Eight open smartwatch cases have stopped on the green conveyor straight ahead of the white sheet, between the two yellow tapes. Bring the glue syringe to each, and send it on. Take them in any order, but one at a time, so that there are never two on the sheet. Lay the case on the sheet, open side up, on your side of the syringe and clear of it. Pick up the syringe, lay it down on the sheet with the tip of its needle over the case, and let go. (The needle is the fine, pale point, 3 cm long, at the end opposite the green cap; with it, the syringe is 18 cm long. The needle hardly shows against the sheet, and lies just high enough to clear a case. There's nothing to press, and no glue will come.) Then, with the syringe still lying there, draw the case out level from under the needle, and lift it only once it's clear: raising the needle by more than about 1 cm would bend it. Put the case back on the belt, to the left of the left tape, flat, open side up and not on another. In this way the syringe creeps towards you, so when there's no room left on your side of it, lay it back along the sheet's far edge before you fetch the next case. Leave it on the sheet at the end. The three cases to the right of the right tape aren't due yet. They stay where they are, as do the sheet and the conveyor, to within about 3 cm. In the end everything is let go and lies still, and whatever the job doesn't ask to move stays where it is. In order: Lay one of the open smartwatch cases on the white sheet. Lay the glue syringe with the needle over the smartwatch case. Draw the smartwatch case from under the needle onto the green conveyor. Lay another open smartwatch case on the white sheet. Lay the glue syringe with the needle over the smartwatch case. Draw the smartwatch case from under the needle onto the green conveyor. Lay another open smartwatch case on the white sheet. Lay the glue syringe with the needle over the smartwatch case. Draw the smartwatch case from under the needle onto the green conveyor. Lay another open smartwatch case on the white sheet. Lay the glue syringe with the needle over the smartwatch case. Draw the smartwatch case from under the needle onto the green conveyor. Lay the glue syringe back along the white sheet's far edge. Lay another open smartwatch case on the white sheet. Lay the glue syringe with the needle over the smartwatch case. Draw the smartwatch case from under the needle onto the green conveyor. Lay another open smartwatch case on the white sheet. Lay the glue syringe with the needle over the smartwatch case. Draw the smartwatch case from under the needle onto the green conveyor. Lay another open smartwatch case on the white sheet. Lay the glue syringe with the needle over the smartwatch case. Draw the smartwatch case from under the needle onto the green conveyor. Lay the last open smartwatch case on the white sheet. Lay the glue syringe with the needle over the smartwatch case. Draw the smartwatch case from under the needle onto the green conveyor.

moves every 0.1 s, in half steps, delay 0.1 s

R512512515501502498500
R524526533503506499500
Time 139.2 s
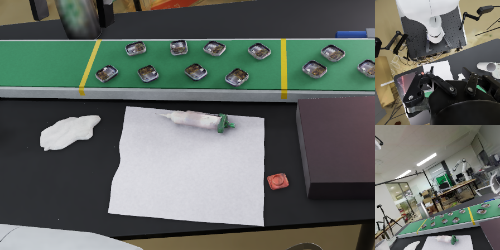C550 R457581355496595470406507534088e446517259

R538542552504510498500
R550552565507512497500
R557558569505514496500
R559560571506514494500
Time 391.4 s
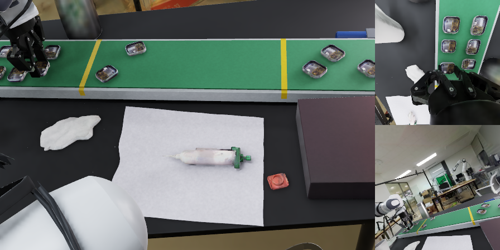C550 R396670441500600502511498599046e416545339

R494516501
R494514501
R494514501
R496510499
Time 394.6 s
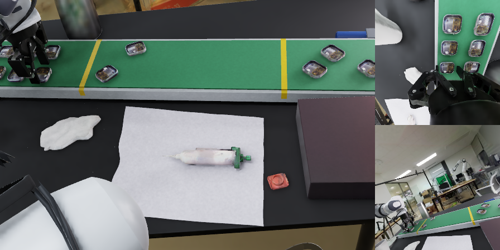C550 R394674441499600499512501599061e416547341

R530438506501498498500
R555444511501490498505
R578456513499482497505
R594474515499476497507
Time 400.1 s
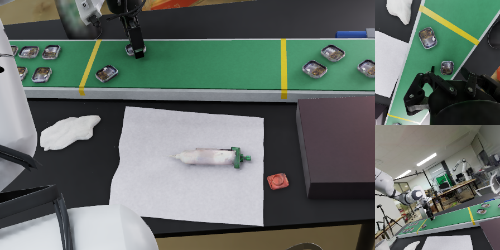C550 R450675458500600499468501595079e439553353

R498498499500500500460
R498498499500500500460
R498498499500500500460
R498498499500500500460
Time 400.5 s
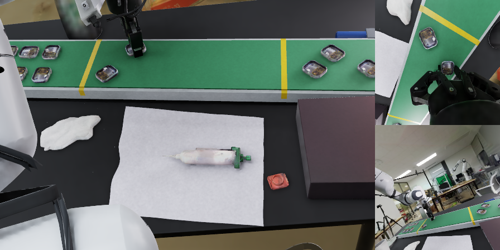C550 R450675458500600499468501595043e439553353

R500498500500500500461
R500498500500500500461
R500498500500502500461
hold
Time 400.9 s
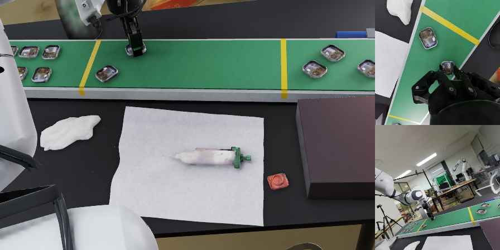C550 R449675458500600499468501595039e439553353

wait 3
R501474498
R499452497
R503440473500504500490
R508438445498508499490
R512458414496510499490
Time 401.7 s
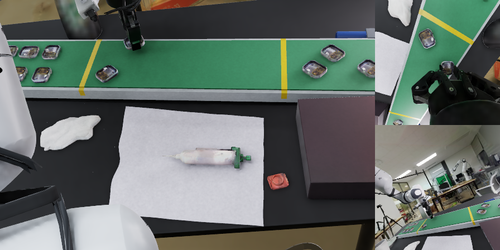C550 R449670458500600501469499595039e439550351

R514478396496512499490
R514492389497514498490
R515500387499514497490
R517502389499516497490
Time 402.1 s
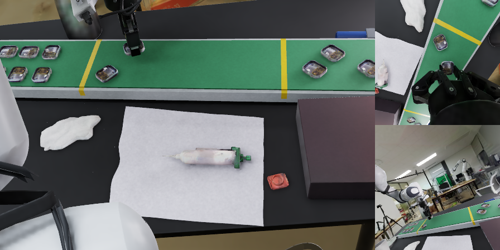C550 R451667446499600499475501597039e439541344

R516500390501516498490
R517498391501516498490
R518496394501516498490
R517494396503516499490
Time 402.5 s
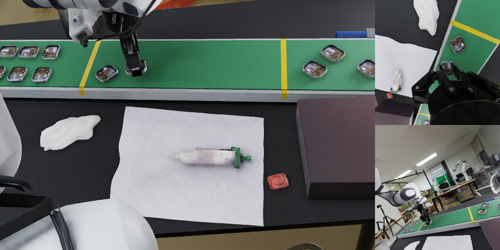C550 R453668431500600498482502598039e439534337

R517494399503516499490
R517492399503516499490
R519492400503516499490
R518492401503516499490
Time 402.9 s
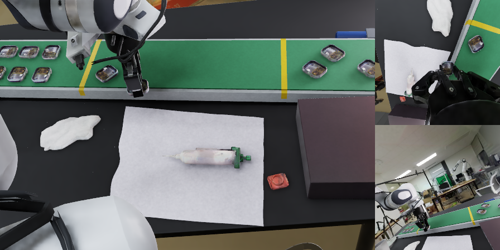C550 R455669416500600498489502599039e441527330

R520492402503516499490
R519492404503516499490
R519492404504516498490
R517492406503516499490
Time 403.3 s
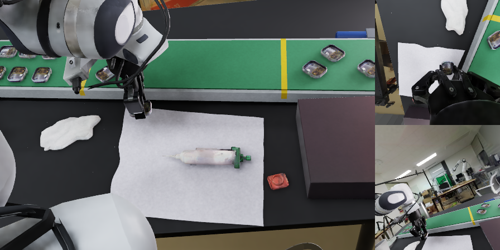C550 R457670402500600498495502600039e443522322

R516492407503518499490
R516492407504518501490
R517492410504520501490
R515504413504520501490
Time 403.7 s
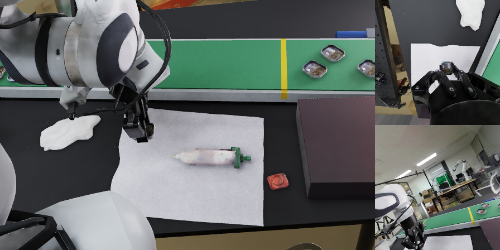C550 R460671387501600497503503600039e447519314

R514514418506520502490
R511512447506514502490
R511524466504510501490
R511532483503508502490
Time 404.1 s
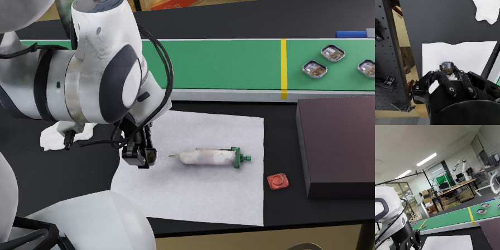C550 R461674374501600498509502600039e450517309

R511538491502506501490
R513536499
R518538505
R521536512
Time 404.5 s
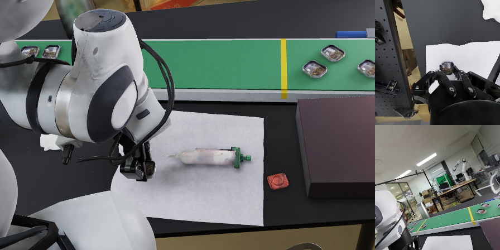C550 R459678370499600498512502599039e448518311

R522534514
R521532519
R520530521
R519524525
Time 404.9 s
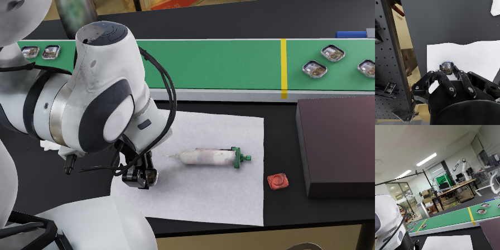C550 R460682369499600498512502599039e446519316

R518524524
R517524526
R517522526
R517518526
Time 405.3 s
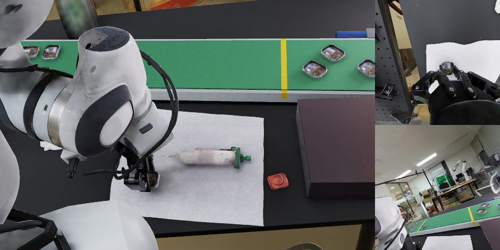C550 R460684369500600498512502599039e445521319

R516514523
R516510523
R513508523
R513508521
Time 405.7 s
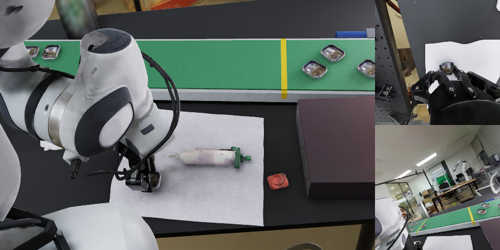C550 R461685370500600499512501599039e445522321

R510506514
R506506506
hold
hold
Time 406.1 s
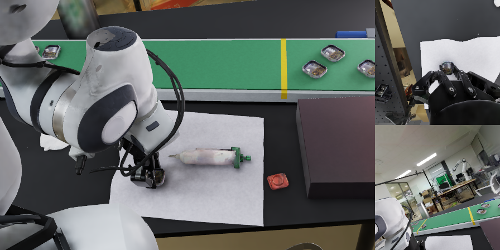C550 R462686372500600499512501599039e445523323

R497496498
R498496499
R498496499
R498496499
R498496499
R498496499
R498496499
R498496499
R497496498
R497496498
R497496498
R498498496
R499498494
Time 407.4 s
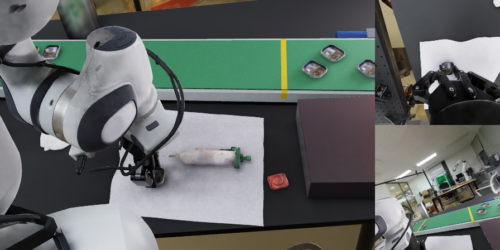C550 R462686373500600499512501599039e445523323

R499500494
R498500496
hold
hold
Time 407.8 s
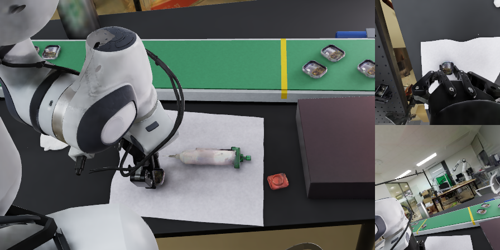C550 R462686372500600499512501599039e445523323

hold
hold
R500500500500500500515
R500500500500500500515
R500500500500500500515
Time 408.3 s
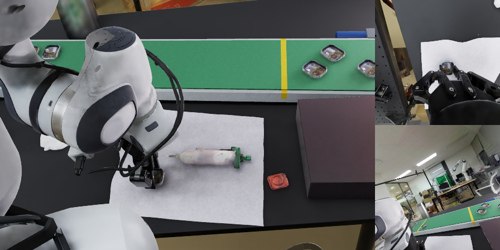C550 R462686372500600499512501599042e445523323

R500500500500500500509
hold
hold
hold
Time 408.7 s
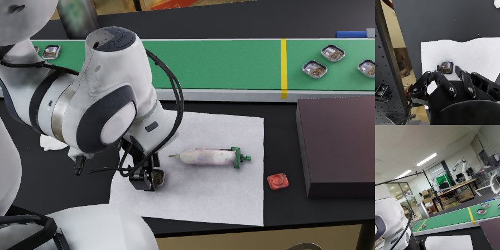C550 R462686372500600499512501599053e445523322

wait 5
R500484500
R500468500
R512446503
R521430502
R544440506499502504506
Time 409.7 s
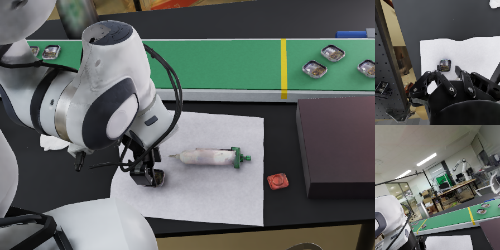C550 R464682373502600500511500599053e445521319

R561456510499504504506
R578476513497502505508
R590492517
R599498525494496501507
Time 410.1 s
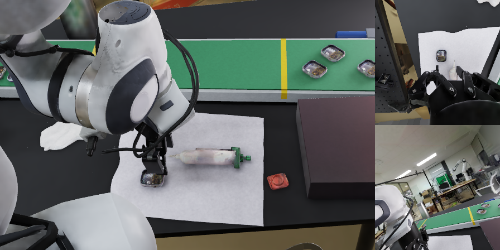C550 R472675375500600501513499599063e450518312

R603502530
R580506525
R568522521
R557532519494498501500
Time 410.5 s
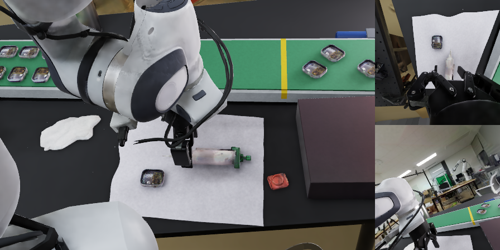C550 R483674378501600502513498599067e453519314

R553540518494498501500
R544538517494498501500
R532540517494498501500
R522538514
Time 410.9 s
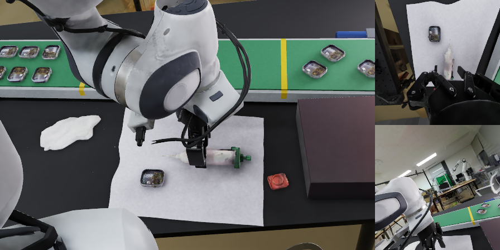C550 R489677379500600501514499599067e453521320

R516538513
R514536512
R515536510
R517534511
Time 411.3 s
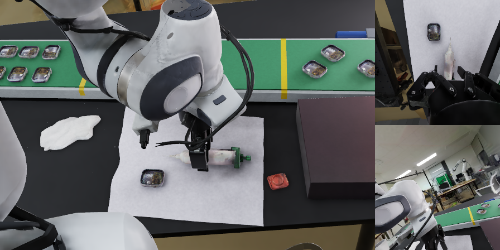C550 R489680379500600500514500599067e453523324

R518534512
R518528512
R518524512
R517518511
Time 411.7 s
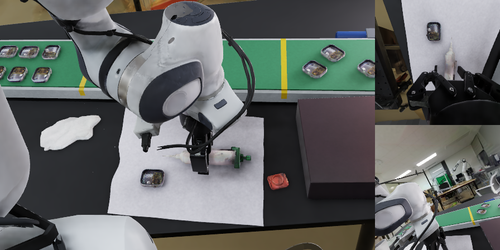C550 R489683379499600499514501599067e453524326

R517516511
R516514513
R517514511
R515514510
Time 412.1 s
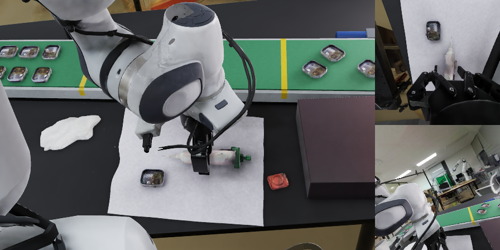C550 R489684379499600500513501599067e453525327

R510510507
R505506503
hold
hold
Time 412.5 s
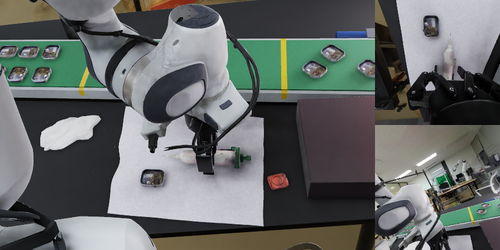C550 R491685380500600499513501599067e453527330

R498496499
R498496499
R498496499
R498496499
R498496499
R498496499
R498496499
R498496499
R498496499
R498496499
R497496498
R498498496
R498500496
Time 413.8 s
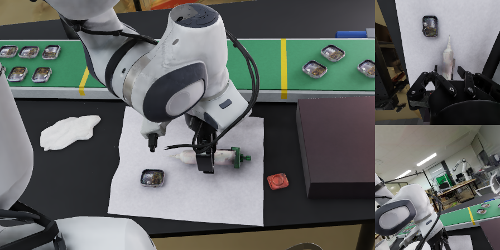C550 R491685381500600500512500599067e453527330

R499500494
R499500494
hold
hold
hold
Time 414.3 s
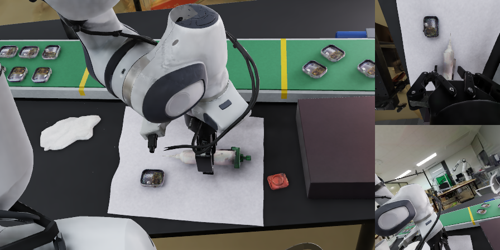C550 R491685380500600499513501599067e453527329

hold
R500500500500500500460
R500500500500500500460
R500500500500500500460
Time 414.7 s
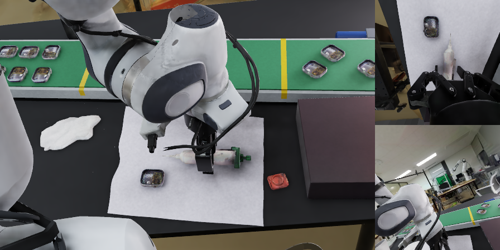C550 R491685380500600500513500599060e453526329

R500500500500500500460
R500500500500500500460
R500500500500500500463
R500500500500500500472
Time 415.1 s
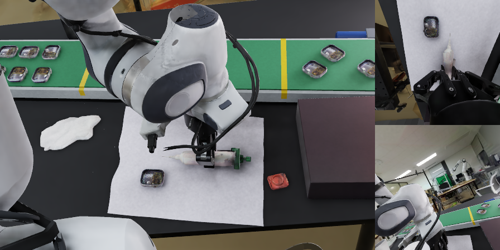C550 R491685380500600500513500599027e453526329

R500500500500500500473
R500500500500500500474
R500500500500500500474
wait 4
R501482498
R499462497
R494452477
R484450456
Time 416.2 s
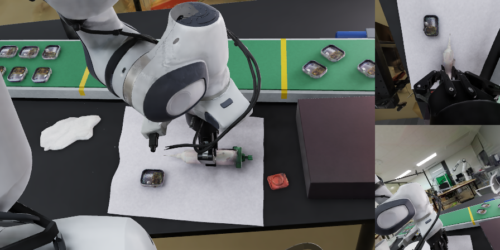C550 R492683380501600500512500599027e453525327

R478462457
R475482452
R477498456
R481508456
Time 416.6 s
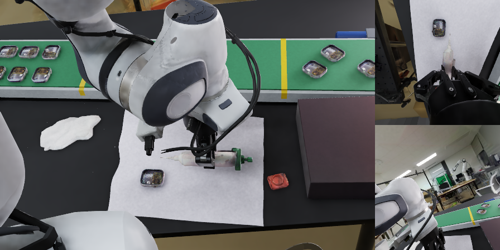C550 R491679374500600501512499599027e454521320

R488510468
R494514484
R498516496
R501518503
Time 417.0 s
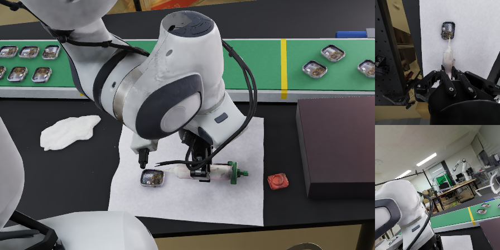C550 R488680369499600499513501599027e454521319

R505522503
R508526503
R508530503
R509528504
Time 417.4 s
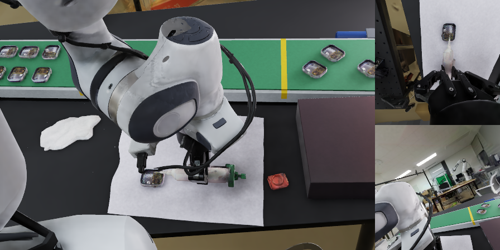C550 R487682368498600500513500599027e454521320

R510522507
R511516509
R511512512
R510510514
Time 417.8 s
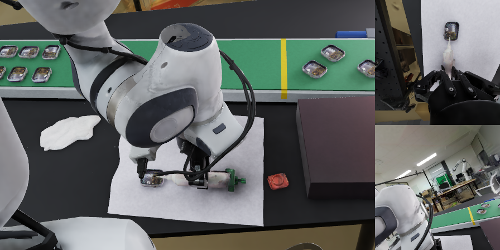C550 R487684367499600500513500599027e454522322

R510510514
R508510513
R506510509
R504508505
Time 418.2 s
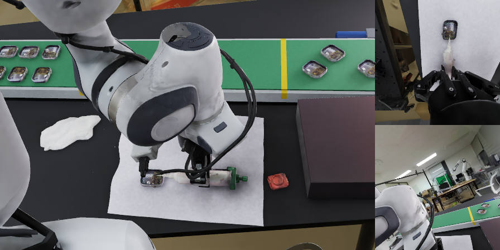C550 R488684369499600500513500599027e454523323

R502504501
hold
hold
hold
R500498500500498500534
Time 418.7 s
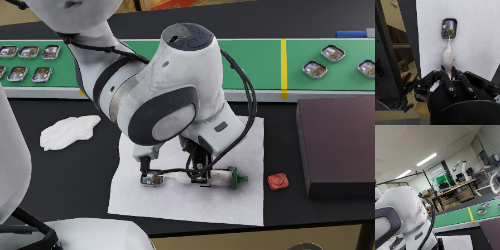C550 R489685369500600500513500599027e454524324

R500498500500498500534
R500498500500500500534
R499500497500500500526
R499500497500500500517
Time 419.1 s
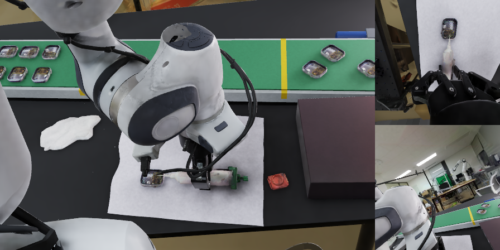C550 R489685369500600500512500599047e454524325

R499500497500500500509
hold
hold
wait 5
R476496501500500500512
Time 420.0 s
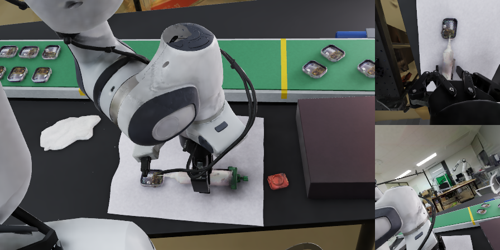C550 R489685369500600500512500599060e454524325

R452492504500500500512
R423492506500500500526
R405490509500502500517
R422488505500502500516
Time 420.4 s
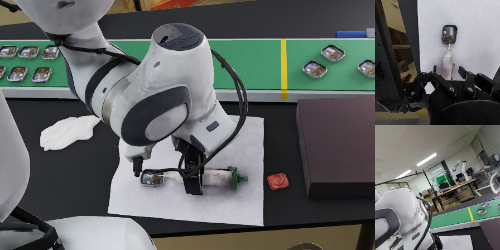C550 R484685370500600499511501599076e452524325

R427490504501504498508
R437492501
R441494502
R450494500
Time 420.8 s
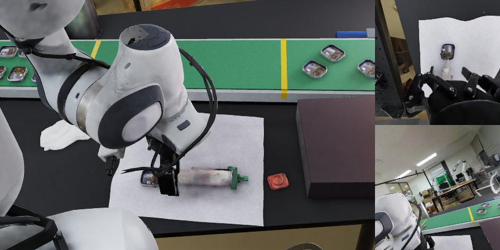C550 R474686371501600499510501599088e448523324

R456494502
R461494500
R466496501
R468496500
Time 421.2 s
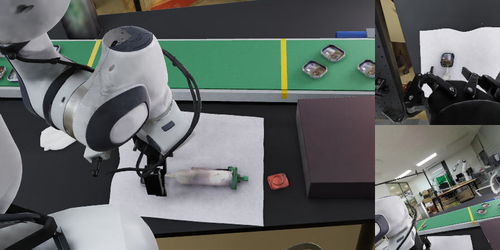C550 R468686372501600499510501599088e446523324

R469498499
R469498499
R469498499
R477498499
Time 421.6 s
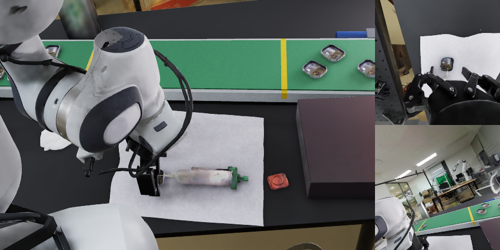C550 R465686372500600499510501600088e445523324

R482498498
R488498497
R491498496
R492498497
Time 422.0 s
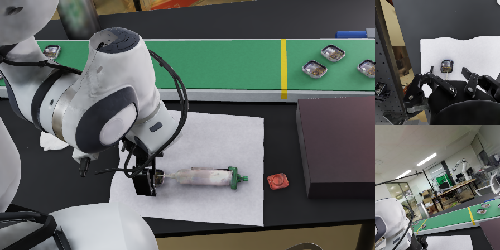C550 R463686372500600499510501600088e444523324

R491498499
R491498499
R494498498
R497498498
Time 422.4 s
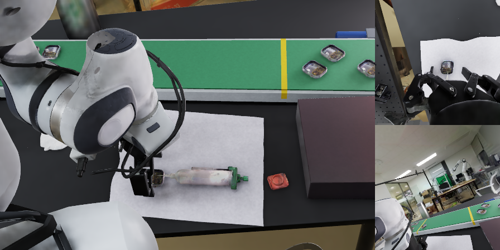C550 R462686372501600499512501599088e444523324

hold
R503496499
R502496501
R502496501
hold
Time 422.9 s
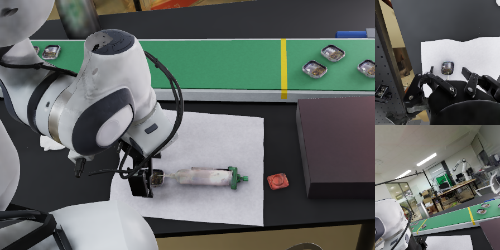C550 R462687372501600499513501599088e443523324

hold
hold
hold
hold
